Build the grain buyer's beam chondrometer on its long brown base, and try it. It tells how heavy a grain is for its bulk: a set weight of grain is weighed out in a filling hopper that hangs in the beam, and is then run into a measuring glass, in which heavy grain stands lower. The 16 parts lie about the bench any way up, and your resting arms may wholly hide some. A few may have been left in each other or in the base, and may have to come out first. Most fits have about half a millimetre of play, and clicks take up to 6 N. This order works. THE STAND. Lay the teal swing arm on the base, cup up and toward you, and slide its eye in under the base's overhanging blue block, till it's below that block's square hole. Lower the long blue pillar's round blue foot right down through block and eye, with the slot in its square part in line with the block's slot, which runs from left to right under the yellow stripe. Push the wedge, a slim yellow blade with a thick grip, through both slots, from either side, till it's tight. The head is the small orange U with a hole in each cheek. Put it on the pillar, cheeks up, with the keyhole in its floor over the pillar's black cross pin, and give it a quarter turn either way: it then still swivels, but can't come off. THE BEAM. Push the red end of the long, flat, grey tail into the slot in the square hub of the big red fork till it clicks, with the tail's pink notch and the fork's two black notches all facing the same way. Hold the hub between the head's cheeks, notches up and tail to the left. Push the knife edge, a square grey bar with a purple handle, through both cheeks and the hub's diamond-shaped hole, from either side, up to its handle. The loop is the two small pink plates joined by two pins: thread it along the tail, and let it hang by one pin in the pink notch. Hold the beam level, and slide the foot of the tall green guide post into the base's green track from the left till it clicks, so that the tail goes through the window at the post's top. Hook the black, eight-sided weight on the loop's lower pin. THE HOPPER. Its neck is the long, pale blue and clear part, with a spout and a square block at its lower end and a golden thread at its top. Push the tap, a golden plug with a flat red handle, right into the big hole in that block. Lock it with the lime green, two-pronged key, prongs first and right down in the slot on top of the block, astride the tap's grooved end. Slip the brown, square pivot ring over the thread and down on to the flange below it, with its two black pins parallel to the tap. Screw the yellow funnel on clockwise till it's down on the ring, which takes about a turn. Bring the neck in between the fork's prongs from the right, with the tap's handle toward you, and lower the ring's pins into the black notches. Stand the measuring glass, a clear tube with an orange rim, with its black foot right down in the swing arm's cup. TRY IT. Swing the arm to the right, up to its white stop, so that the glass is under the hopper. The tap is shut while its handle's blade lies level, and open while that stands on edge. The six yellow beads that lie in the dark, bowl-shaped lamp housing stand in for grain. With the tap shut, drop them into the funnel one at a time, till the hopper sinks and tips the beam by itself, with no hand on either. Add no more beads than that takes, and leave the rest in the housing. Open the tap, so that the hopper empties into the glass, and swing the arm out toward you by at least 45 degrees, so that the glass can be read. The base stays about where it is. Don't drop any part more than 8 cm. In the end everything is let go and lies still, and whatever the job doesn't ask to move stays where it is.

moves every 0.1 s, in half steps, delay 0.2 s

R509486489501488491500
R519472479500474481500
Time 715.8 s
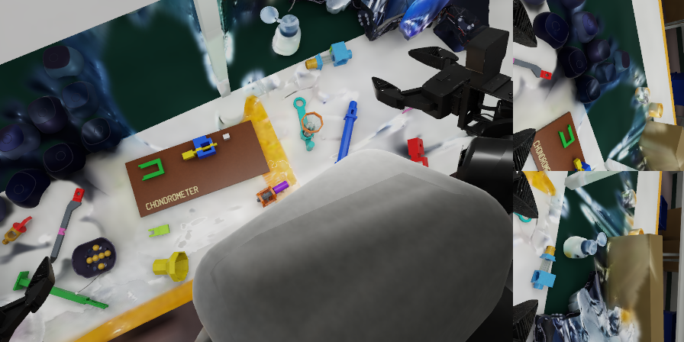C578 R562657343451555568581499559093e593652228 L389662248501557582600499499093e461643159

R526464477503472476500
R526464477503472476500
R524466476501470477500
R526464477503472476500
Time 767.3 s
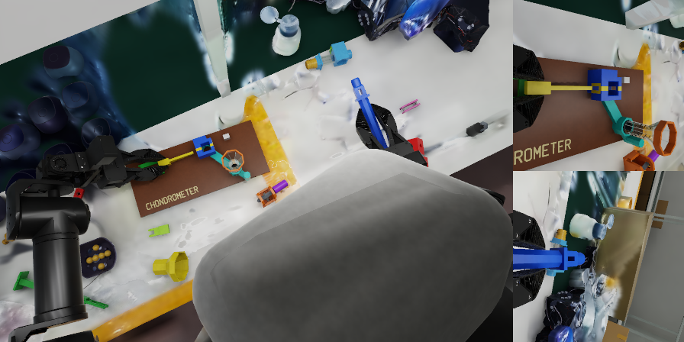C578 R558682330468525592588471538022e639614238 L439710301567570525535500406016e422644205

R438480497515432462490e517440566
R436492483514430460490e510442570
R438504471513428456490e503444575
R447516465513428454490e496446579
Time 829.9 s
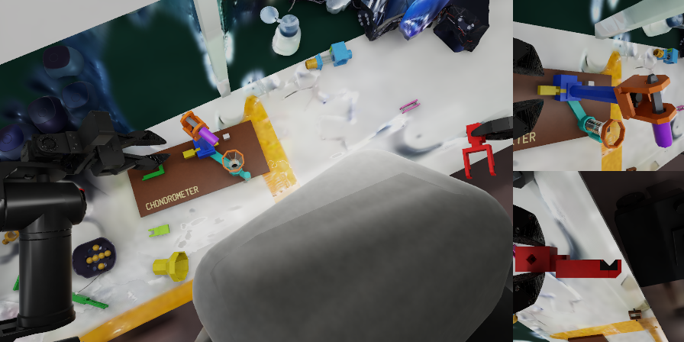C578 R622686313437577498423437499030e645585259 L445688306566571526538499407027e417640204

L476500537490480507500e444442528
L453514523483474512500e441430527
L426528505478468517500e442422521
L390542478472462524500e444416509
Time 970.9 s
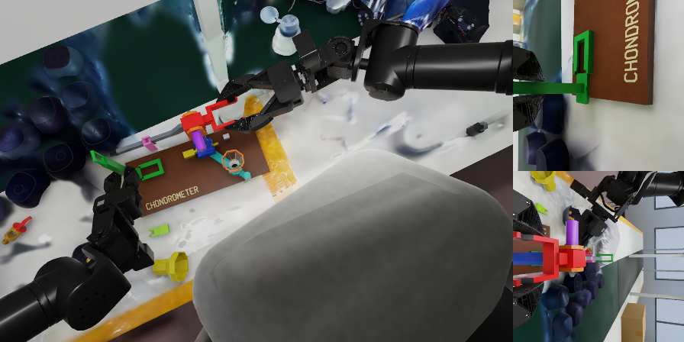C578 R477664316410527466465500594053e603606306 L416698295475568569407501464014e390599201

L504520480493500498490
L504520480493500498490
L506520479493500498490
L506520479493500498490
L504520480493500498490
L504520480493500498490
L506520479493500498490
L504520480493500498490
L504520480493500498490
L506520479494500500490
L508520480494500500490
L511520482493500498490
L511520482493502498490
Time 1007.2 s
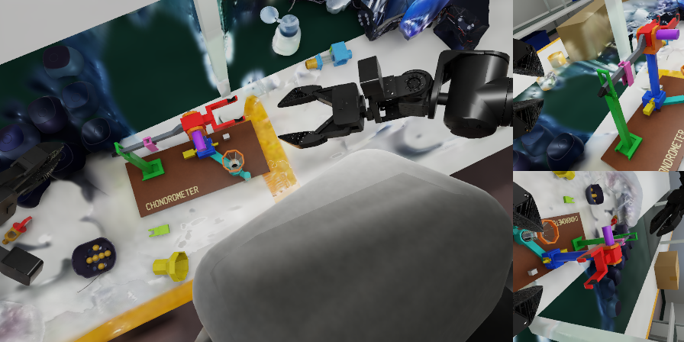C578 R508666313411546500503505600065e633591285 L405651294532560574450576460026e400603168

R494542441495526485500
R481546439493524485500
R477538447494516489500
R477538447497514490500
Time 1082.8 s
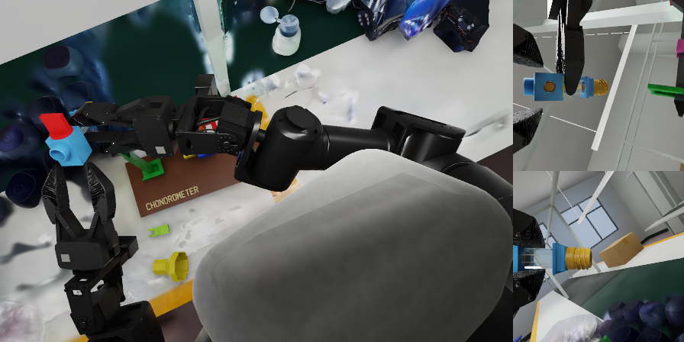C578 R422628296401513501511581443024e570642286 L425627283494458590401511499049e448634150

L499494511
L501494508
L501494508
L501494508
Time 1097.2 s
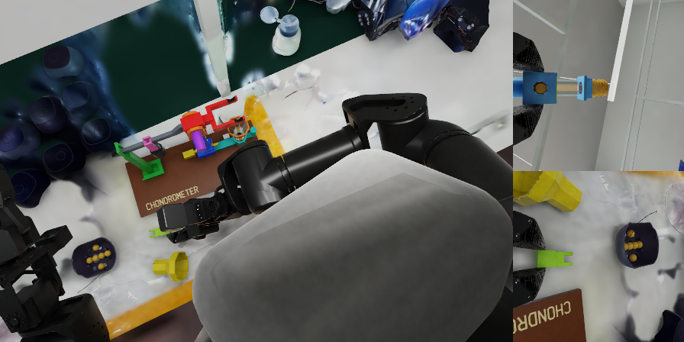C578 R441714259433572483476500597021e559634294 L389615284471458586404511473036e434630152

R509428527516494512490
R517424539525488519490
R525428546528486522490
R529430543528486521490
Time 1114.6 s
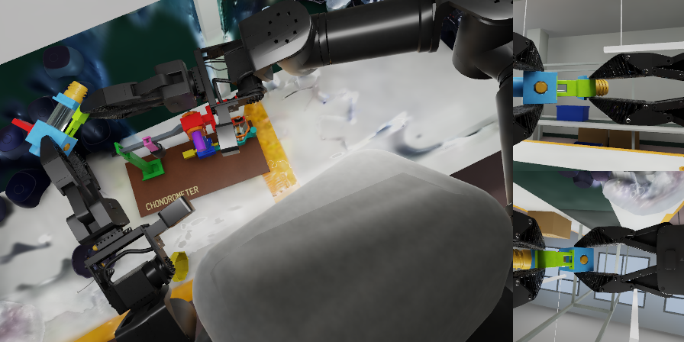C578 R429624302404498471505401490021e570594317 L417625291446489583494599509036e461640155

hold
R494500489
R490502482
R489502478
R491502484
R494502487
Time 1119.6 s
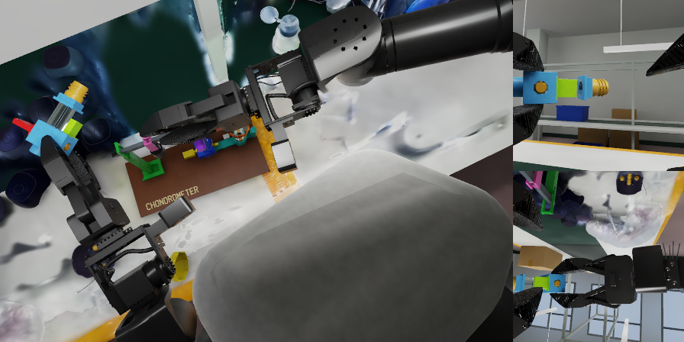C578 R452632293407519469484402488068e592588315 L417625291446489583494599509036e461640155

R541514483502500487500
R541516485502500487500
R554522479502498480500
R564526477501498477500
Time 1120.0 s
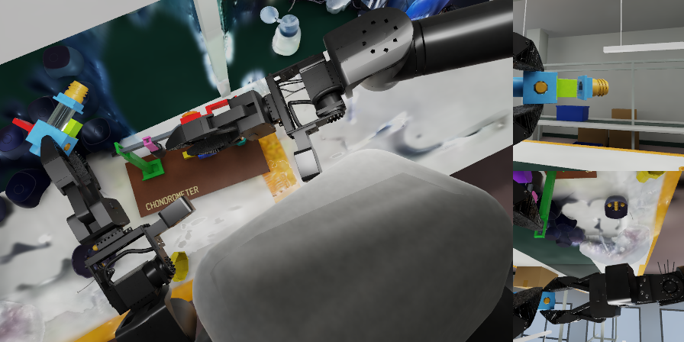C578 R463638289411532469471405487068e601584312 L417625291446489583494599509036e461640155

R539514483502500487500
R539514485502500487500
R556524478502498480500
R564524477502498479500
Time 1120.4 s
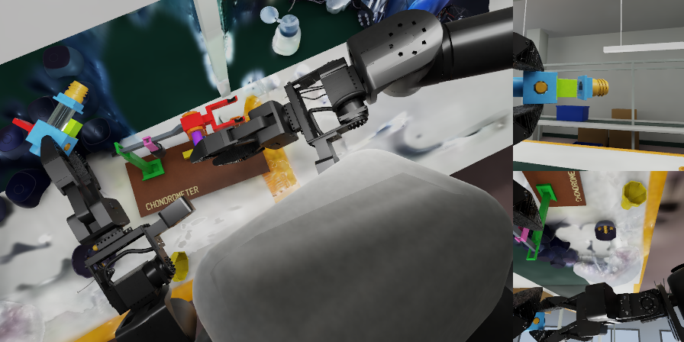C578 R473642285416544469458410485068e607582308 L417625291446489583494599509036e461640155

R539514485501500485500
R539514485501500485500
R555524480502498480500
R562528478502498479500
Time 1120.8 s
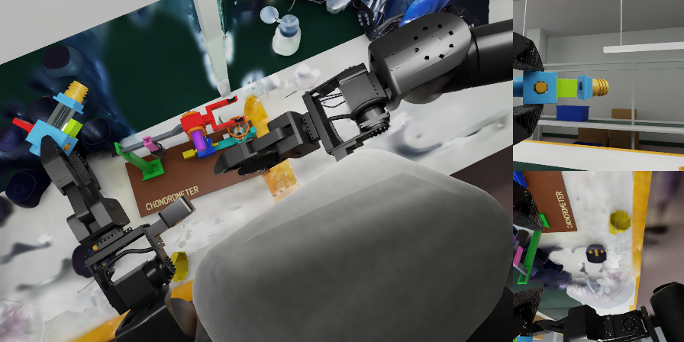C578 R484647281423556469447417484068e614580305 L417625291446489583494599509036e461640155

R537516486502500487500
R536520488501500485500
R551534490502500479500
R555534489502500479500
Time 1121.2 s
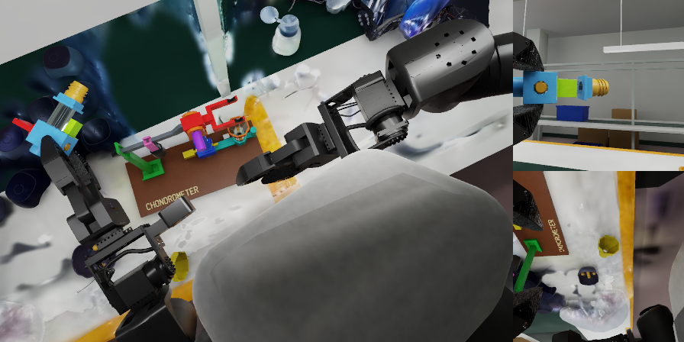C578 R494652278431566469436425482068e618580301 L417625291446489583494599509036e461640155

R553538494503498476500
R552546498502498472500
R544542501503498476500
R543544503503500476500e497510503
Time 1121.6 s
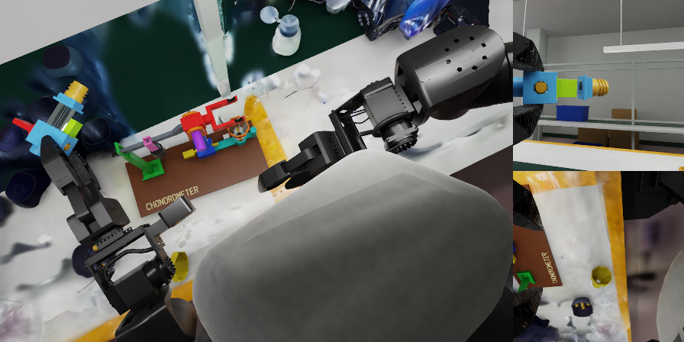C578 R505660276444577470424438481068e621580299 L417625291446489583494599509036e461640155

R548550506502500474500e494512506
R543546503501498477500
R543546503502498474500
R549550503502500472500
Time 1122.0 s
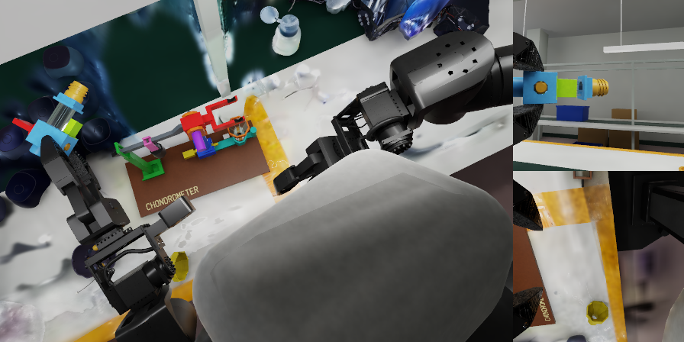C578 R515669277459587471414453479068e620581300 L417625291446489583494599509036e461640155

R544546501501500477500
R545546502503498476500
R549550503504498472500
R545548502502498474500
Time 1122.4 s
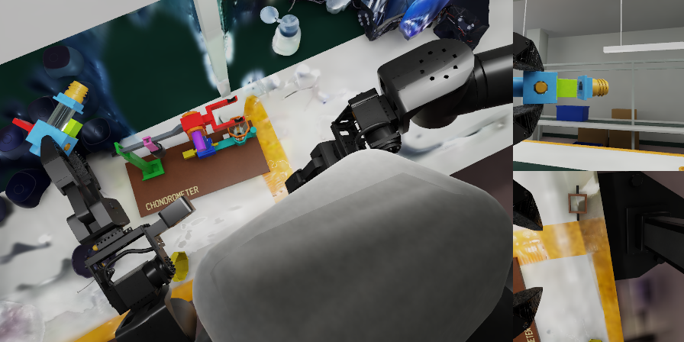C578 R524679278476593473407470478068e616581303 L417625291446489583494599509036e461640155

R545548502501498477500
R545546504501500477500
R540540502502500479500
R527528500501498485500
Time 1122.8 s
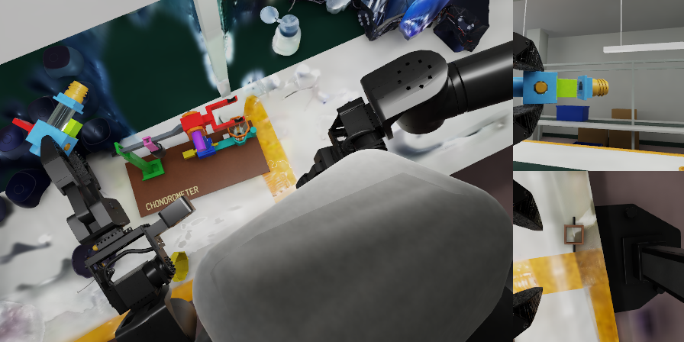C578 R532688279491596474404485477068e612583306 L417625291446489583494599509036e461640155

R516526497501498491500
R510528497500500494500
R509526495
R508520498
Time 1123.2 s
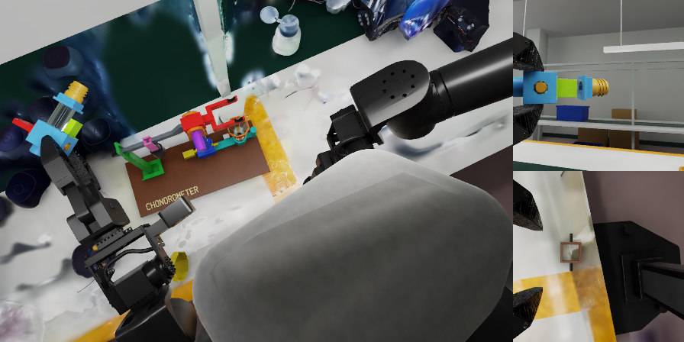C578 R538695279503597475403497476068e607585308 L417625291446489583494599509036e461640155

R508516498501500497500
R506514498
R503512497
R504512499499500498500
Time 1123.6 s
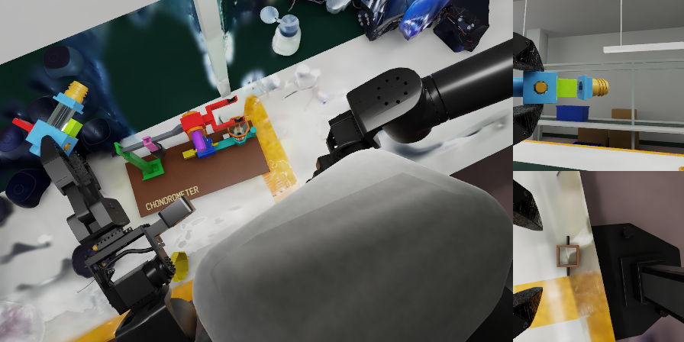C578 R540699278504597475403498477068e606587309 L417625291446489583494599509036e461640155

R504512499
R504512499501498497500
R502506499
hold
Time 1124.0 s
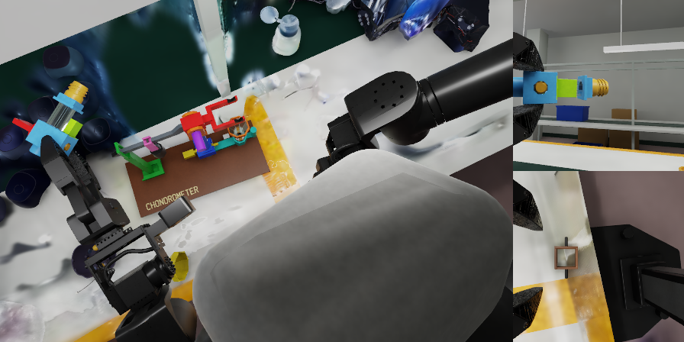C578 R540701278505597475403499477068e605588309 L417625291446489583494599509036e461640155

hold
hold
R503524495499502498490
R503542491499502498490
R506538487500500500493
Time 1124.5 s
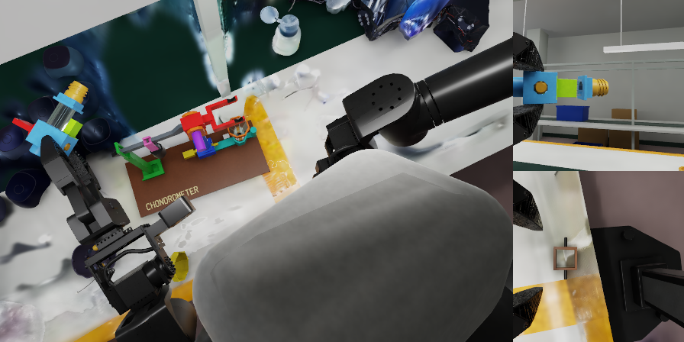C578 R540702278506597475403500476067e604588310 L417625291446489583494599509036e461640155

R505530490
R503528491
R501526491
R502516493
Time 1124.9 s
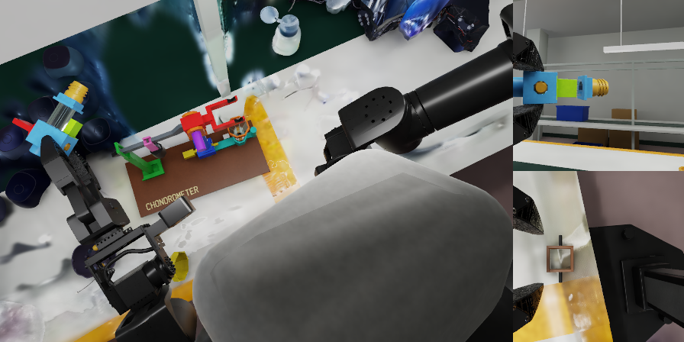C578 R541709276506597476403500477059e602592310 L417625291446489583494599509036e461640155

R503512495
R501514497
R501514497
R501512497
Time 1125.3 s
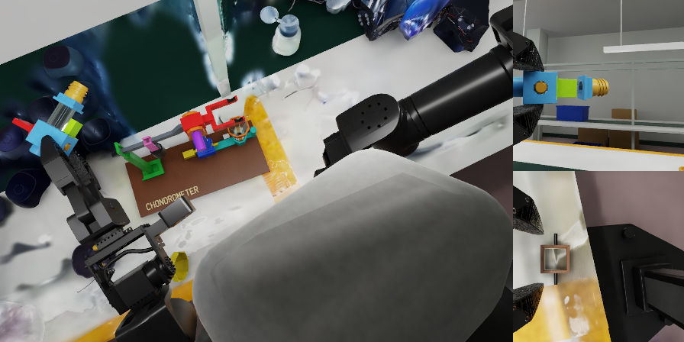C578 R541712275506597475403500477059e601594310 L417625291446489583494599509036e461640155

R501512496
R501512496
R501510497
R500506500
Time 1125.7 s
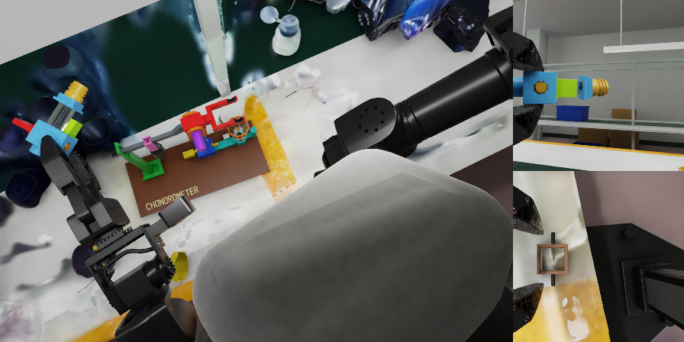C578 R542715274506597475403500477059e600596311 L417625291446489583494599509036e461640155

hold
hold
hold
R500500500500500500460
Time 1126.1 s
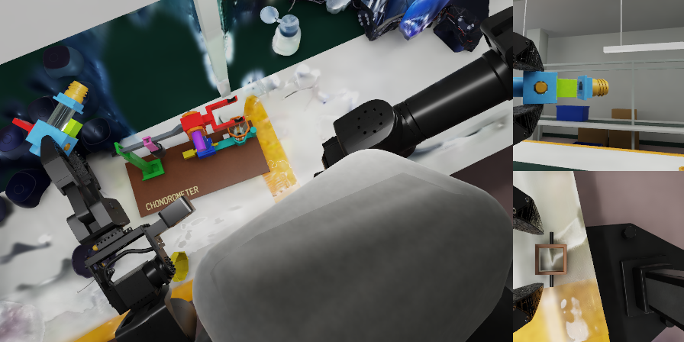C578 R542716274506597475403500477059e599596311 L417625291446489583494599509036e461640155

R500500500500500500460
R500500500500500500460
R500500500500500500464
R500500500500500500464
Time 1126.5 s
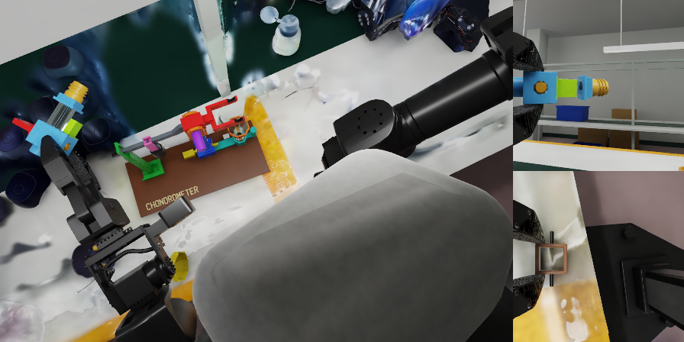C578 R542716274506597475403500477037e599596311 L417625291446489583494599509036e461640155

R500500500500500500464
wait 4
L506502504501504502490e495498497
L519510513500510506490e492494494
L539524523501520510490e488490489
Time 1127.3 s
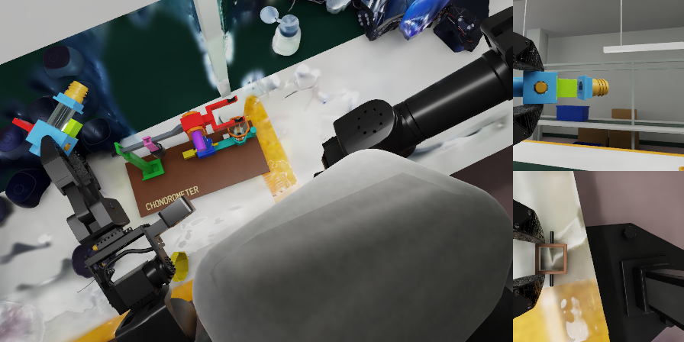C578 R542716274506597475403500477037e599596311 L417624291446488584493599510036e460640154

L557540528501530510490e482486485
L569550524501536510490e477482482
L573556512507542508490e475480481
L572558496511544503490e472476479
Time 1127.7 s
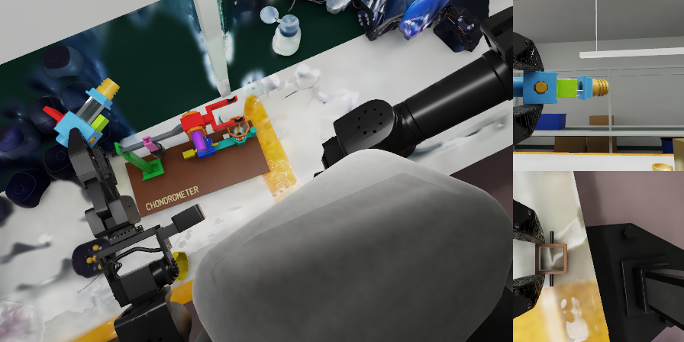C578 R542716274506597475403500477037e599596311 L425628295459484590489599513036e459639153

L561554474511542496490e470474478
L549540457515540489490e468472479
L529526440519534481490e469472481
L507512431520528477490e471472482
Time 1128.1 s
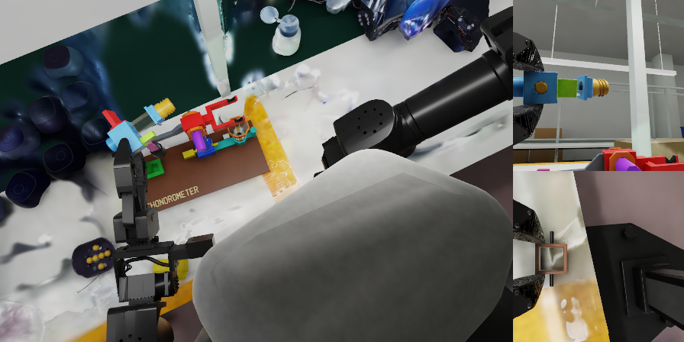C578 R542716274506597475403500477037e599596311 L443638294493473596496596527036e453634149

L490498428519522475490e474474485
L474488431520516477490e475476487
L468484439519512479490e479480492
L470488453513506483490e485484492
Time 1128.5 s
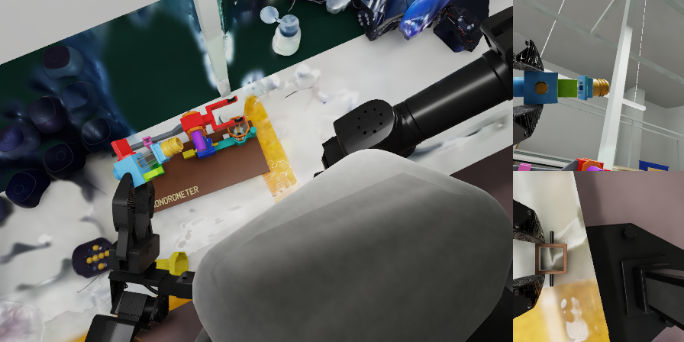C578 R542716274506597475403500477037e599596311 L444638280505457590520589542036e447629146

L478492471507502489490e492490494
L492498488e497494497
L497500497
hold
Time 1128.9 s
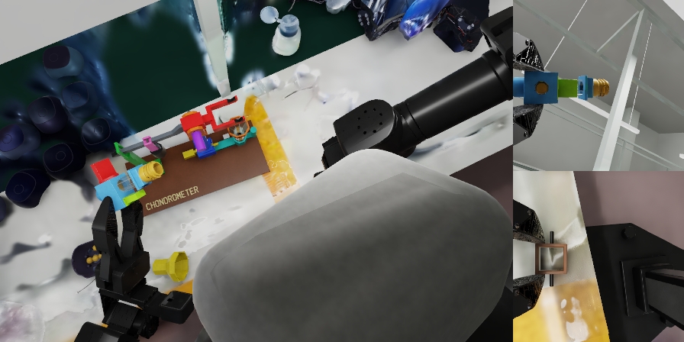C578 R542716274506597475403500477037e599596311 L439636272504449586530582548036e444626145

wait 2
L497522499e496508508
L496570499e498530526
L501608502e499548542
L503592503e500540538
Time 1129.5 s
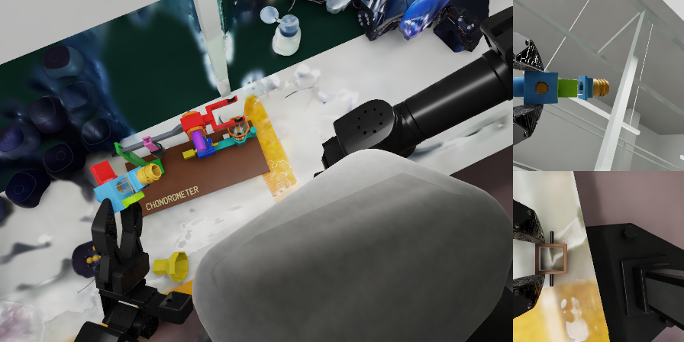C578 R542716274506597475403500477037e599596311 L439639271504448585530582549036e444627146

L506544504e500520519
L503510503
hold
hold
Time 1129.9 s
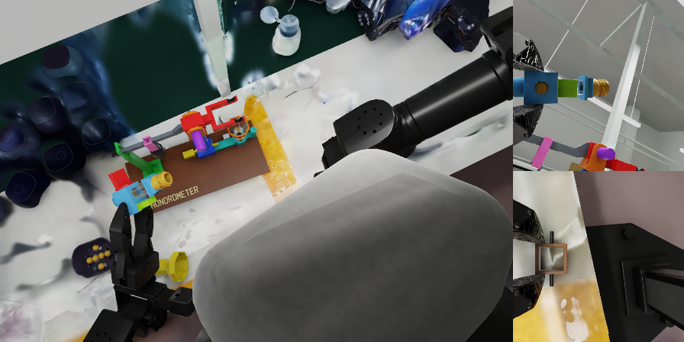C578 R542716274506597475403500477037e600596311 L439653271504449586530582548036e444634151

hold
R500474500
R500446500
R492434502498502501490
R487434504497504503490
R464438507491512511490
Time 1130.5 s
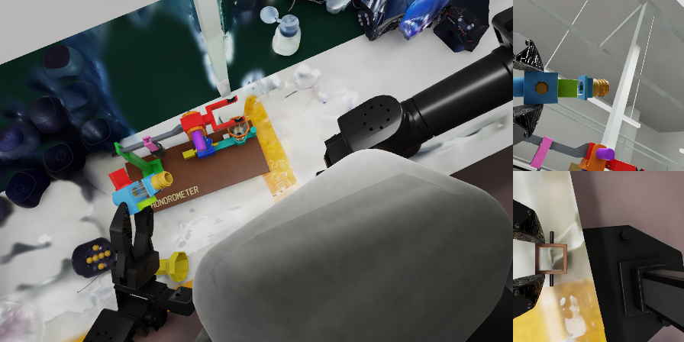C578 R542710273507597475403501477037e602593310 L439653271504449586531582548036e444634151

R444442508484520516490
R433446515481524519490
R431446516481526519490
R434446517483526518490
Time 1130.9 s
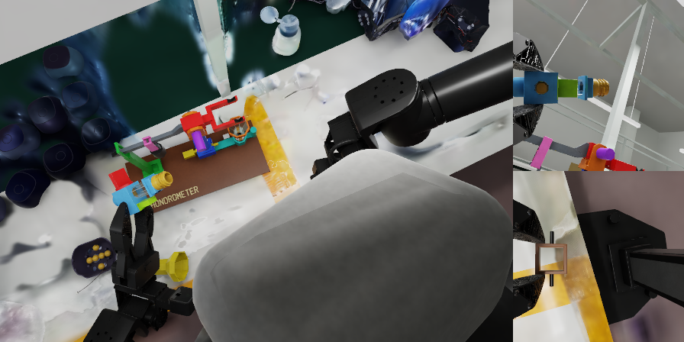C578 R534697273496594465401491487037e606588309 L439653271504449586530582548036e444634151

R435446512481524519490
R435446512481526519490
R435446514481526519490
R436446510481524519490
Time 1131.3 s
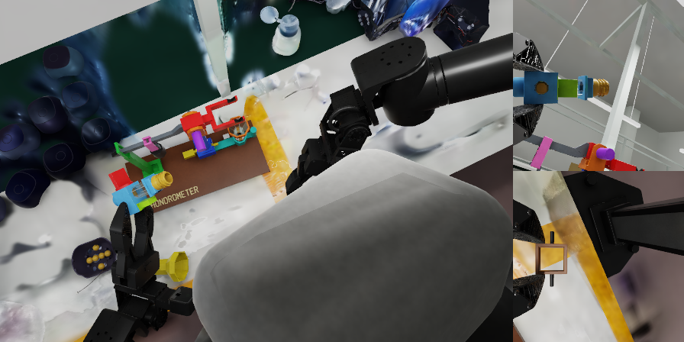C578 R520686275477586454403478508037e609587307 L439653271504449586530582548036e444634151

R437448512480524517490
R436446510480524517490
R436446510481526519490
R438446509479526519490
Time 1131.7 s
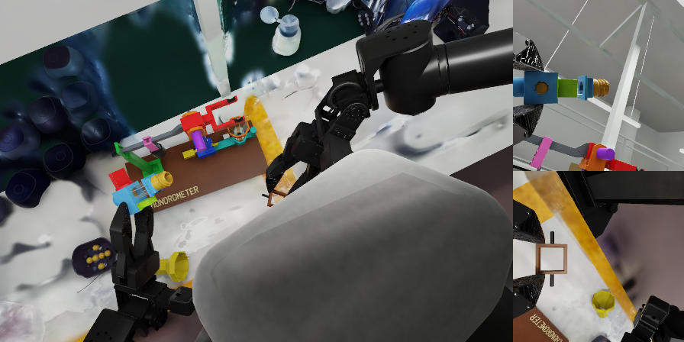C578 R506675277457574448410468529037e610588307 L439653271504449586530582548036e444634151

R438448509478524517490
R438446509480524517490
R437446507480524517490
R437446506478524517490
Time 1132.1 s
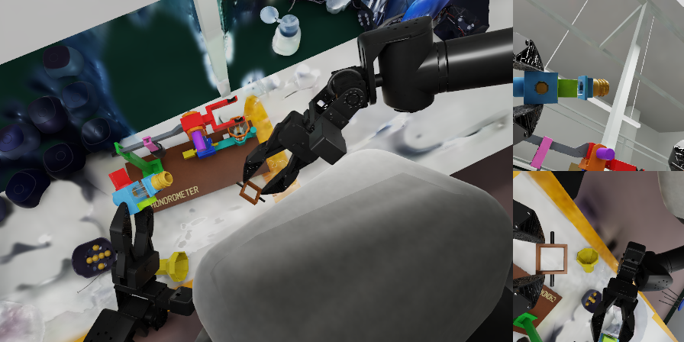C578 R493664279438559448422463551037e610589306 L439653271504449586530582548036e444634151

R436446504479522519490
R439446505481522519490
R439446505480524517490
R438446503478524517490
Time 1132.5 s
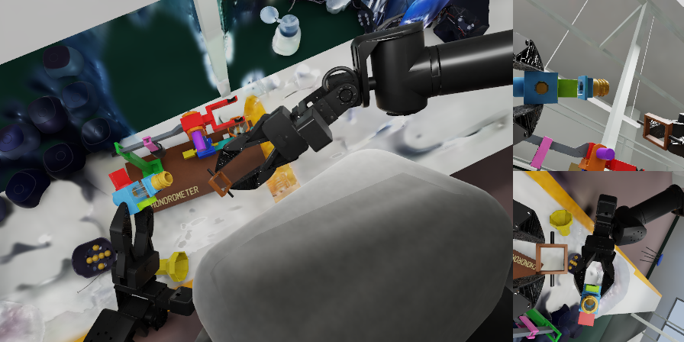C578 R481654281424544452436463567037e609591307 L439653271504449586530582548036e444634151

R437446501479522519490
R457472497488512510490
R476494491
R486502494
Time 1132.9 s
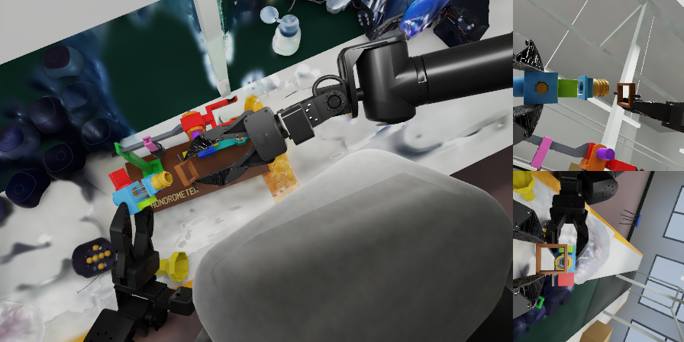C578 R467643283411526462455467583037e605595308 L439653271504449586530582548036e444634151

R486502496
R489502499499500503490
R489500499e494514500
R489504499
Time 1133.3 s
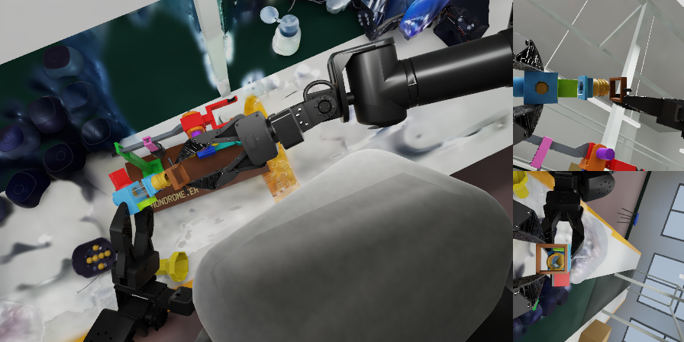C578 R464643281411525462456467583037e602596309 L439653271504449586530582548036e444634151

R489502497
R493500498
hold
hold
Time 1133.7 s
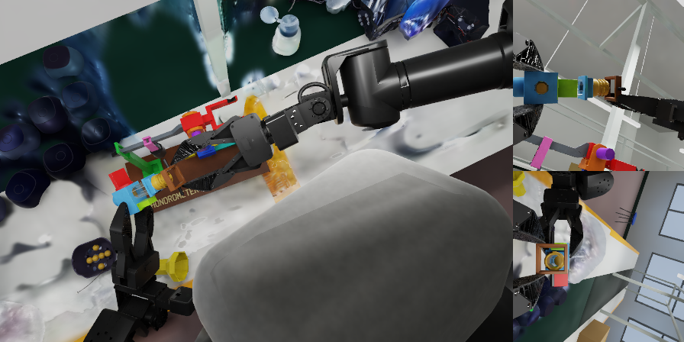C578 R462643281411524462456468584037e601598310 L439653271504449586530582548036e444634151

hold
R496498501
R492500501
R490502501
R489504499
R491504499
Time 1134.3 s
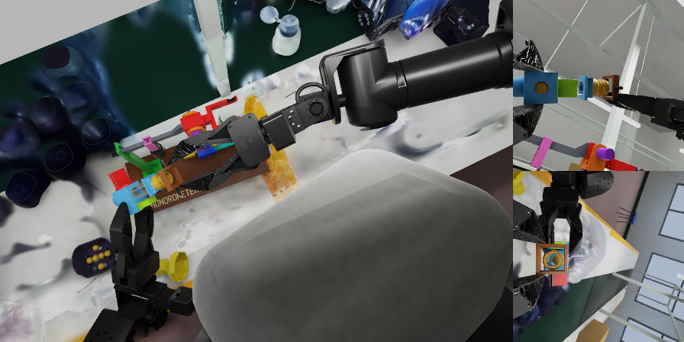C578 R461643281411524462456467583037e600599310 L439653271504449586530582548036e444634151

R496502499
hold
hold
hold
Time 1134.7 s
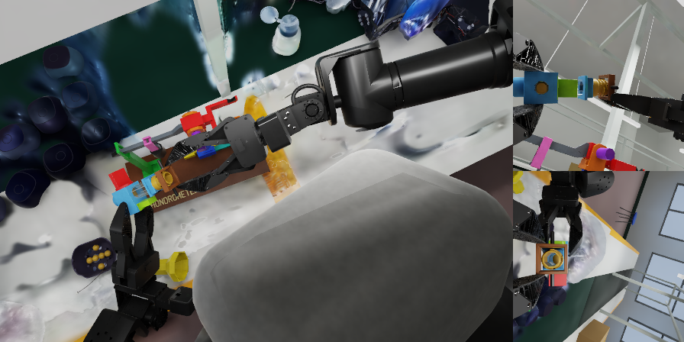C578 R459644280411524462456467584037e598599310 L439653271504449586530582548036e444634151

R493504498
R488506495
R486508496500502500490
R486508496
R488508495
R491508497
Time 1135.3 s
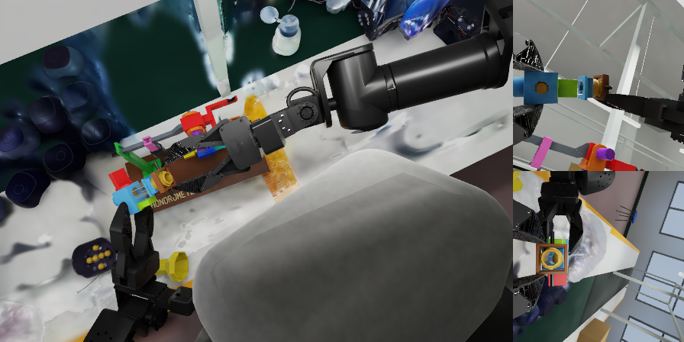C578 R457645280410524463457467584037e596600311 L439653271504448586530582548036e444634151

R491506499
R491506497
R491506497
R492506496
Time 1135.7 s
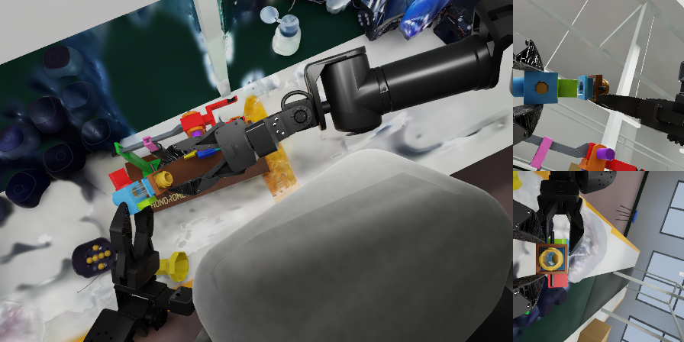C578 R455647279410524463457468584037e594601311 L439653271504448586530582548036e444634151

R496502499
hold
hold
hold
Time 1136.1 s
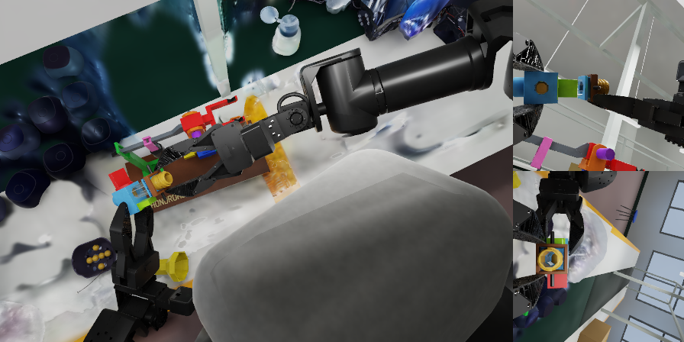C578 R454647279410524463457468584037e592602312 L439653271504448586530582548036e444634151

R497502499499500498490
R493504498
R495502497
hold
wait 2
